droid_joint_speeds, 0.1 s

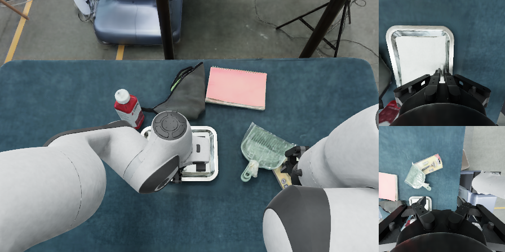R joints 1 -39 -1 -154 1 112 45, 326 -247 305, -3 2 -100, -100 0 3, 85. L joints -5 23 -23 -133 17 152 5, 442 -9 45, -3 -1 -100, -100 2 3, 9. Camera 249 -45 864, 38 0 -93, -1 -100 -1

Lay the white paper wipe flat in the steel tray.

[0.00, 0.00, 0.00, 0.00, 0.00, 0.00, 0.00, 0.00, 0.00, 0.00, 0.00, 0.00, 0.00, 0.00, 0.00, 1.00]
